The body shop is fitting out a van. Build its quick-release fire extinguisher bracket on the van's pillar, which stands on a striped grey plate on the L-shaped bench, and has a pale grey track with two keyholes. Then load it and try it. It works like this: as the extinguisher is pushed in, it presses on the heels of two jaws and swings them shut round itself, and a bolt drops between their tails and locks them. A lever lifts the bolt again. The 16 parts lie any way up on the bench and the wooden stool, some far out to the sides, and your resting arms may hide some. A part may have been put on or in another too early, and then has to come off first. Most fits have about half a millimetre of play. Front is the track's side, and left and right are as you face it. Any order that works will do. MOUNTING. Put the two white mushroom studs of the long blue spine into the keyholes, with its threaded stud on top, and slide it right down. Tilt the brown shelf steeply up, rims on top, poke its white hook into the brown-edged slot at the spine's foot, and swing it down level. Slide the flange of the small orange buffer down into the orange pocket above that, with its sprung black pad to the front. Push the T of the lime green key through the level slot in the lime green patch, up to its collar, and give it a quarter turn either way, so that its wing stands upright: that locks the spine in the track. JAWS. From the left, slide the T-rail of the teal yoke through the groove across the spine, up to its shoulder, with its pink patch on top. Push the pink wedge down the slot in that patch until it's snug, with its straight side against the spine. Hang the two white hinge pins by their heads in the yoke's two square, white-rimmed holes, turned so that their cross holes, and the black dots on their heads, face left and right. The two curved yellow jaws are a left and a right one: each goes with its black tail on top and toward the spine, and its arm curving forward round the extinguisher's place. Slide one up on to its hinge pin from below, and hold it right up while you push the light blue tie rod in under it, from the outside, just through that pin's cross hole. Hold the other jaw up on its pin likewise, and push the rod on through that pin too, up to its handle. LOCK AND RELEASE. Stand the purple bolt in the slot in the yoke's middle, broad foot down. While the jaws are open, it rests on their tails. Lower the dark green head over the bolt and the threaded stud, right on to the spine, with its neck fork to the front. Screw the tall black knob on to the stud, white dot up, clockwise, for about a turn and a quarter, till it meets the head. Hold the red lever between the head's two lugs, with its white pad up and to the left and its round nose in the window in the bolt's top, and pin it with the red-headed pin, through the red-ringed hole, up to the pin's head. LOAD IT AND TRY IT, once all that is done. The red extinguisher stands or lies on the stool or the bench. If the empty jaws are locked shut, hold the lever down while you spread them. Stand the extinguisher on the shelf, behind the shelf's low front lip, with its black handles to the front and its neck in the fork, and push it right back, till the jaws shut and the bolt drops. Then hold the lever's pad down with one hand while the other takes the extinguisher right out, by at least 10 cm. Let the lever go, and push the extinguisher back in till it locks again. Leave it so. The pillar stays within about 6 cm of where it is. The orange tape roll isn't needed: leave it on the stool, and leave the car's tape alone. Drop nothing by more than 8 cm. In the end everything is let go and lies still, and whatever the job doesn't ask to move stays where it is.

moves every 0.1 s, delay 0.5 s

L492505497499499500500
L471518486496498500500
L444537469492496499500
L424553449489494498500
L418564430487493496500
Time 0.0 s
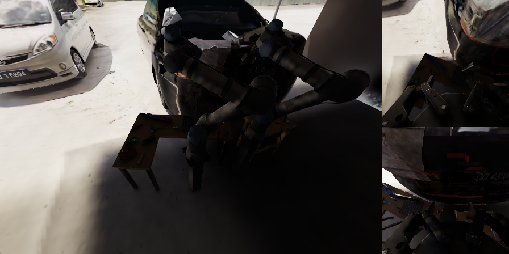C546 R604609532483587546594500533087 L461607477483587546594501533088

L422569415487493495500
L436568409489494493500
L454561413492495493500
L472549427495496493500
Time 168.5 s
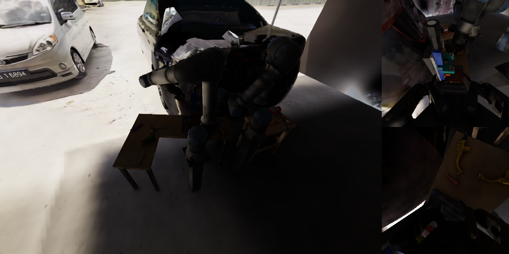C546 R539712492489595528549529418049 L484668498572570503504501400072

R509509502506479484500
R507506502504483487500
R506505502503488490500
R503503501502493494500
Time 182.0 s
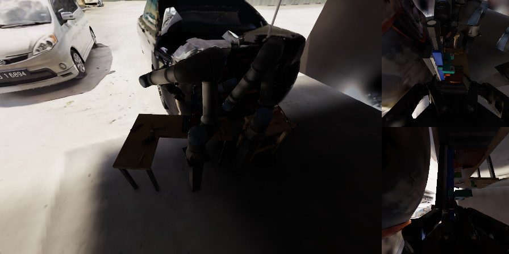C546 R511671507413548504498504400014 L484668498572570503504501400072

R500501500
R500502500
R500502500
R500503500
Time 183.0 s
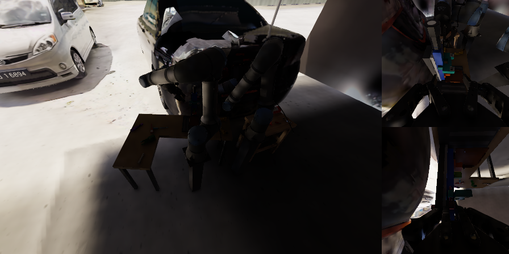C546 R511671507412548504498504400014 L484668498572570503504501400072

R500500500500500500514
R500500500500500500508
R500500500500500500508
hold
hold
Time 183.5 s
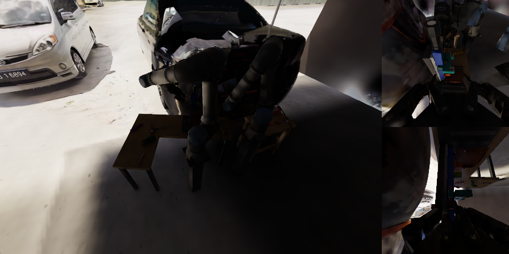C546 R511671507412547504498504400014 L484668498572570503504501400072

hold
hold
hold
hold
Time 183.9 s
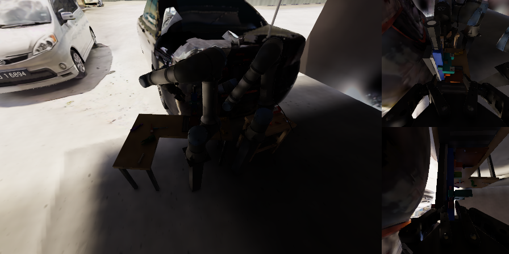C546 R511671507412547504498505400023 L484668498572570503504501400072

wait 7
R513493500
R536480499
R546475498
R530483498
R509495499
hold
hold
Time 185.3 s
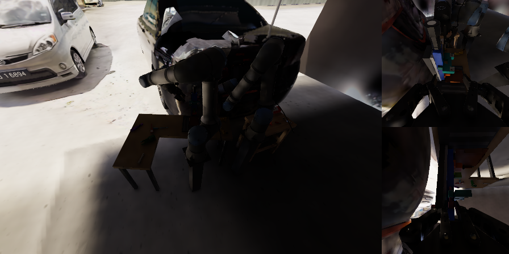C546 R514670507412548504498504400022 L484668498572570503504501400072

hold
R502499502499502500500
R510498510496506499500
R523496520491512498500
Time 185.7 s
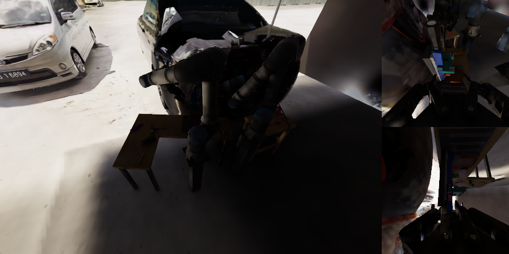C546 R523664507412547504498504400022 L484668498572570503504501400072

R537494531486518496500
R550493537482524496500
R563493540479529496500
R575493538477533497500
R585494533475537498500
R592495525474540499500
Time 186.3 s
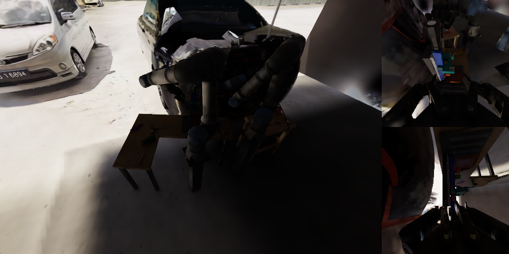C546 R528664511414550509488498401022 L484668498572570503504501400072

R597497515473542501500
R598499504474543502500
R596502494475543504500
R591504485477542504500
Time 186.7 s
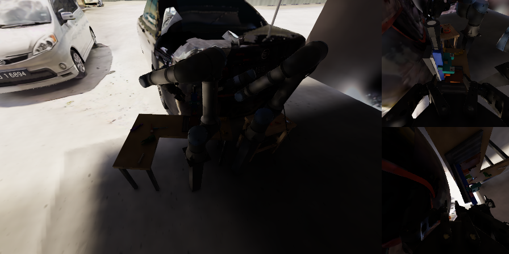C546 R552661525423558525453474416022 L484668498572570503504501400072

R583506477479539505500
R572506472482536505500
R560507470484532505500
R548506472487527505500
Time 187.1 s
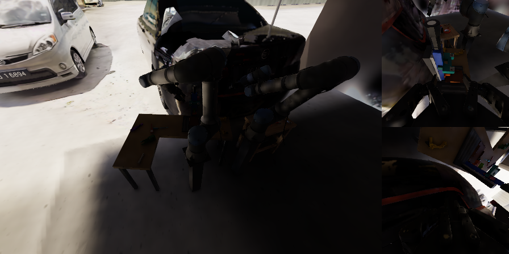C546 R587660530440569540420452464022 L484668498572570503504501400072

R535505478491520504500
R521503486495513502500
R508502494498506501500
R502501498
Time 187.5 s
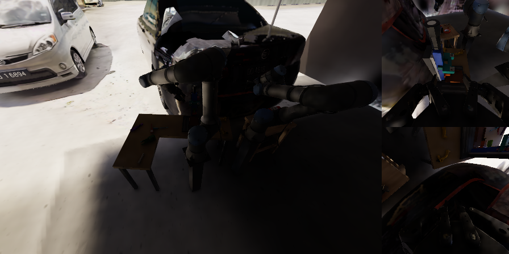C546 R616662522457578546419445518022 L484668498572570503504501400072

hold
hold
hold
R503501501499501500500
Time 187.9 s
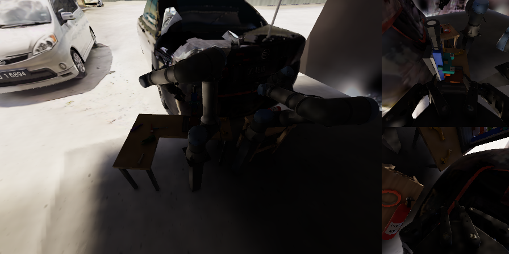C546 R628664515465581547428445542022 L484668498572570503504501400072

R510501505497506501500
R523502512494514502500
R536505518491522504500
R550509522488529506500
R563514522486535508500
R576519521485540509500
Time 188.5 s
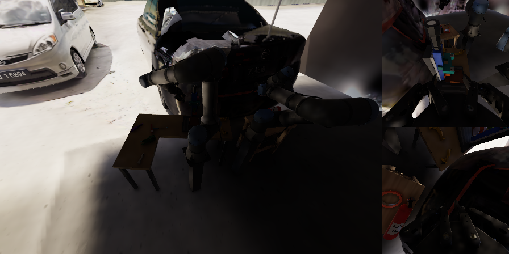C546 R629664515466581547429445544022 L484668498572570503504501400072

R587526516485543510500
R596534509484546511500
R603543499485547512500
R606550487485548512500
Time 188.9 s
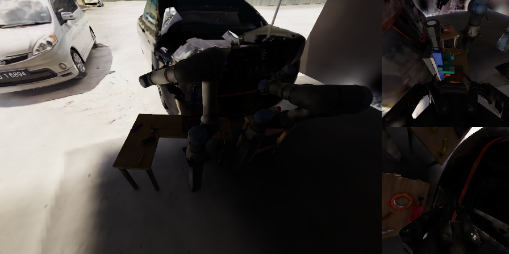C546 R642667521474585545448448568022 L484668498572570503504501400072

R606557474486548512500
R600561463487547512500
R591563454489544512500
R579562448490540511500
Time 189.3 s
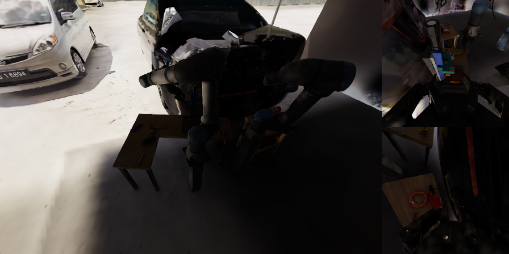C546 R679679526487592537508464593022 L484668498572570503504501400072

R566557447492534510500
R551550452493528508500
R536538462495521506500
R521524476497514504500
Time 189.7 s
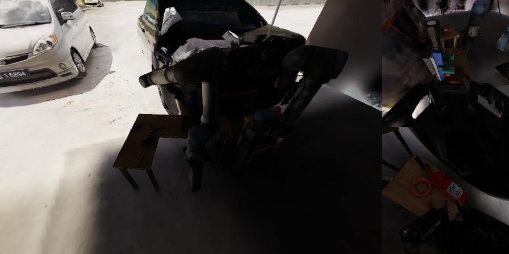C546 R711698516492596528558481579022 L484668498572570503504501400072

R509510489499506502500
R503502497
hold
hold
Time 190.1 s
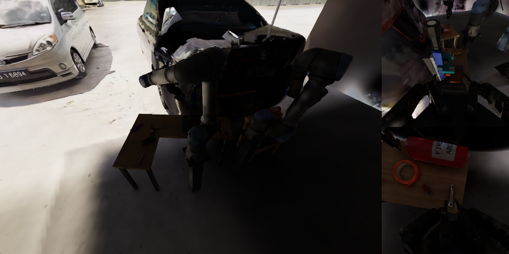C546 R734718498491597522587497550022 L484668498572570503504501400072

hold
hold
R500500501500500500520
R500500500500500500520
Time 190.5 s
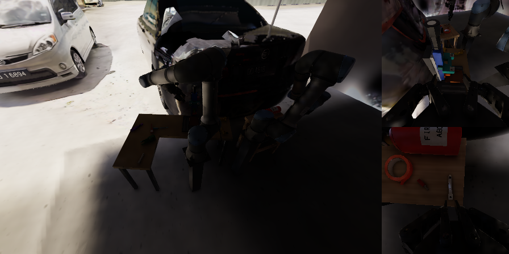C546 R738722494490597521591500542022 L484668498572570503504501400072

R500500500500500500519
R500500500500500500507
hold
hold
hold
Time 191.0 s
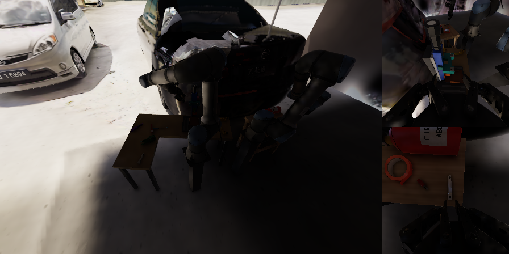C546 R738722494490597521591500542029 L484668498572570503504501400072

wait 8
R499514504
R497539509500500498500
R495549511
R496533506
R499510501
hold
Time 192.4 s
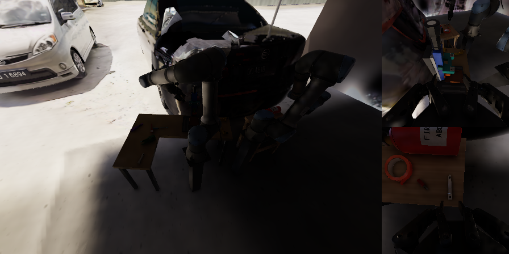C546 R738722494490597521591500542042 L484668498572570503504501400072

hold
hold
hold
R500500500499500500460
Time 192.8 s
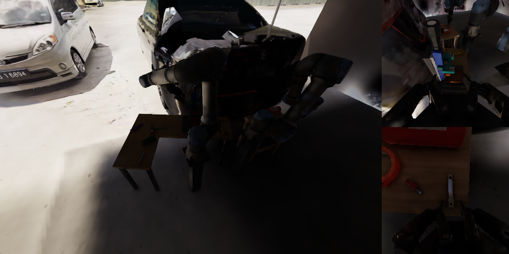C546 R737735497492597521591499542042 L484668498572570503504501400072

R500500500500500500460
R500500500500500500460
R500499501500500500474
R499500500500500500484
R500500500500500500484
R500500500500500500484
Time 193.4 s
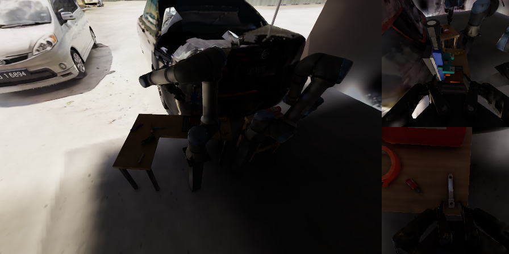C546 R737735497491598521591499542033 L484668498572570503504501400072

hold
hold
hold
hold
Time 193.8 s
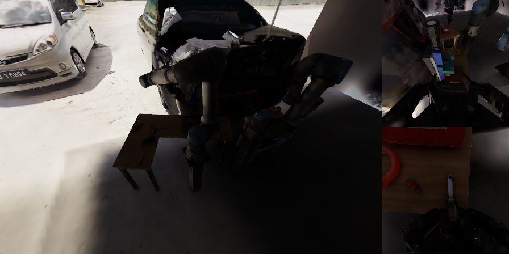C546 R737735497492597521591499542016 L484668498572570503504501400072

R500488500
R500476500
R500466500
R500466501
R501478501
R501490501
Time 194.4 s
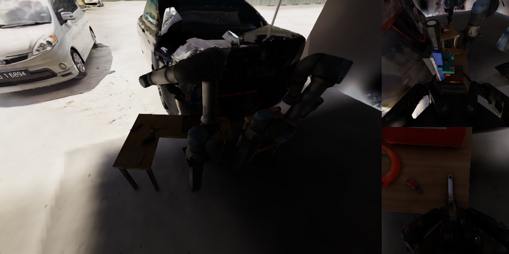C546 R737735497491598520591499542016 L484668498572570503504501400072

hold
hold
hold
R497495506501497499490
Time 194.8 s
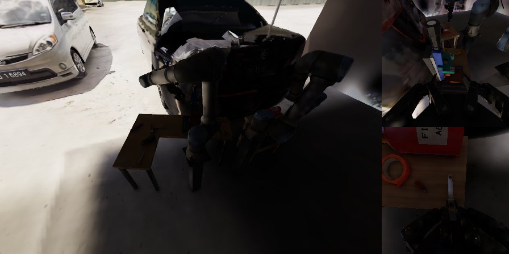C546 R737724497491598520591499542016 L484668498572570503504501400072

R487482521502490496490
R470462542505480493490
R451444560508471489490
R431431570511463487490
R412423572513458485490
R396420565515453484490
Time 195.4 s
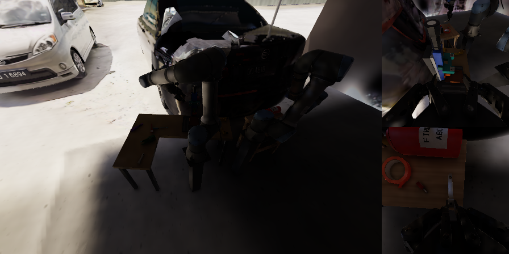C546 R735721499492597521589498546016 L484668498572570503504501400072

R384422552517451483490
R380428536519450484490
R382436520520452485490
R390446505519455487490
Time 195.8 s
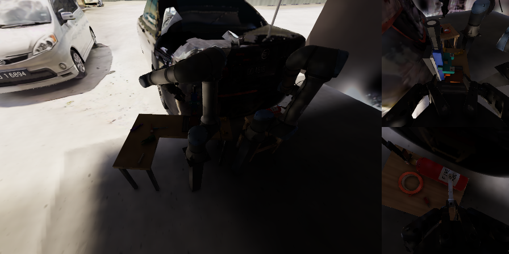C546 R717702519496596528566481573016 L484668498572570503504501400072

R404456494518461489490
R422466489515467491490
R442477488512475493490
R465487491508484496490
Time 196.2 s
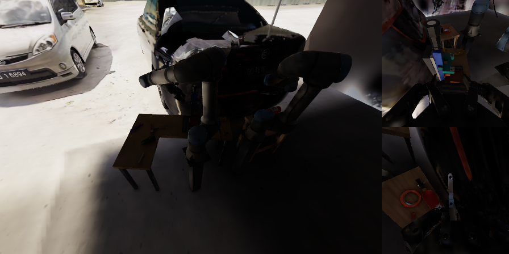C546 R670672537490587548500452588016 L484668498572570503504501400072

R485495495504493498490
R496498498
R499500500
hold
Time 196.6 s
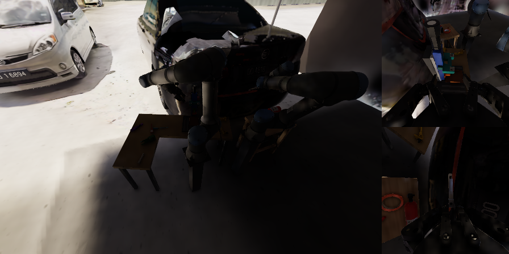C546 R642659535478579557461440570016 L484668498572570503504501400072

hold
hold
R494498502501497500490
R477492509505489498490
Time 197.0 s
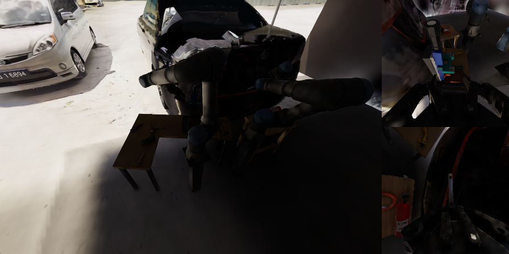C546 R636656533475577559453437562016 L484668498572570503504501400072

R451484517512478495490
R425475521519467493490
R404469516524459492490
R388464505528453492490
R380460491532451493490
R379459475534452495490
R387460461535455497490
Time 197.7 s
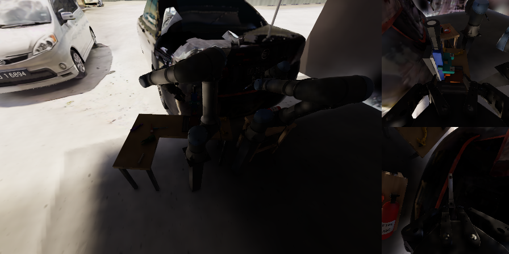C546 R621652538465571561438433541016 L484668498572570503504501400072

R400464451533459500490
R419469449528466502490
R441476455521474502490
R464484469514484502490
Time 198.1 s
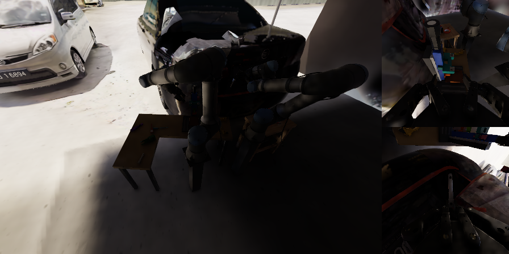C546 R579638536434552555427437472016 L484668498572570503504501400072

R485493486507493501490
R496498497
hold
hold
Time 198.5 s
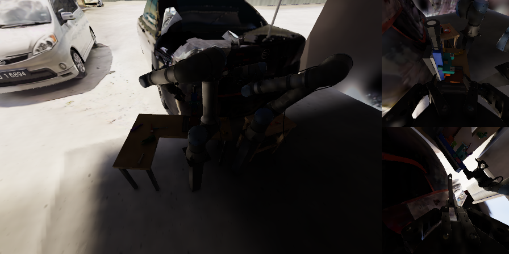C546 R550627521414535537449454427016 L484668498572570503504501400072

hold
hold
R497502499501499500490
R487507497503496499490
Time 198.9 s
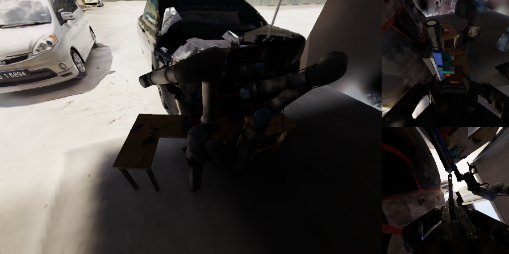C546 R544624515410531532458461418016 L484668498572570503504501400072

R474515494507492498490
R463523489511488498490
R456529484514486498490
R453535477516484498490
R453538472517484498490
R457540469517484499490
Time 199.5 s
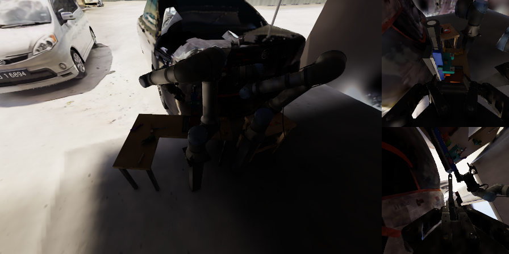C546 R541625515410531530460463416016 L484668498572570503504501400072

R463538468516485500490
R471534470514487500490
R479527474511489500490
R488517483507493500490
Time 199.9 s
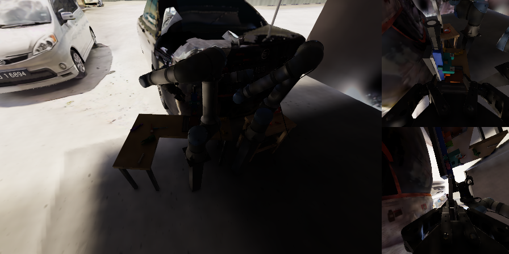C546 R524638507406528517478483404016 L484668498572570503504501400072

R495508492503497500490
R499501498
hold
hold
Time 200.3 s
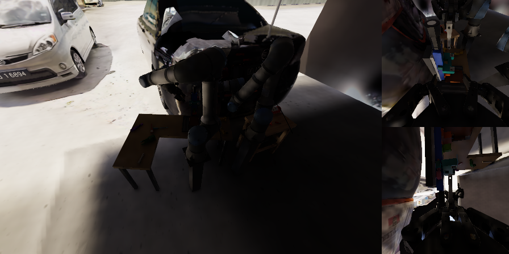C546 R513649497404526507493499400016 L484668498572570503504501400072

hold
R500501500
R500503500
R500504500500499500490
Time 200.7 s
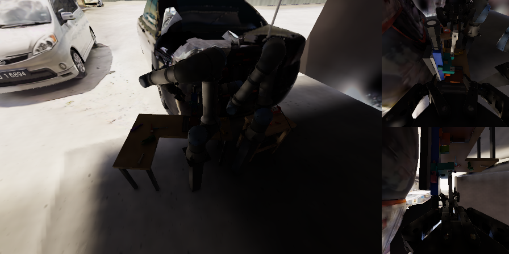C546 R511652494404526504497504400016 L484668498572570503504501400072

R500503500
hold
hold
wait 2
R500501500
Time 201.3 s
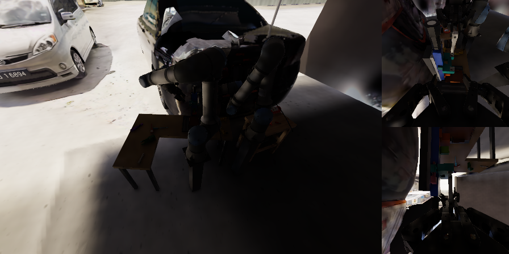C546 R511653494404526503498503400016 L484668498572570503504501400072

R500502500
R500502500
R500502500
R501502500
R501502500
R501503500
R500503500
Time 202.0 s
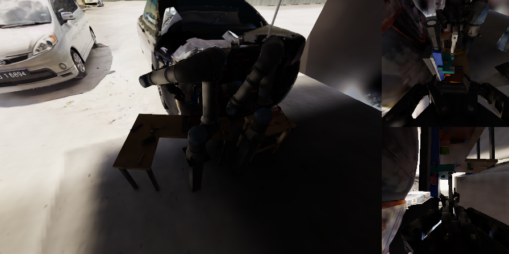C546 R511653494404526503498504400016 L484668498572570503504501400072

R500502500
R500502500
R501502500
R501503500
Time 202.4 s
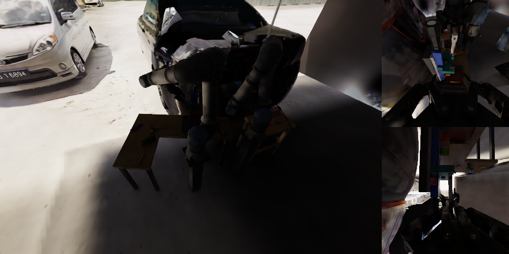C546 R511654494404526503498504400016 L484668498572570503504501400072

R501503500
R500504500
R500504500
R500503500
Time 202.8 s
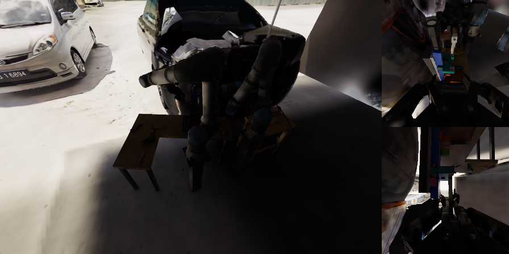C546 R511655494404526503498504400016 L484668498572570503504501400072

R501502500
R501503500
R501503500
R500504500
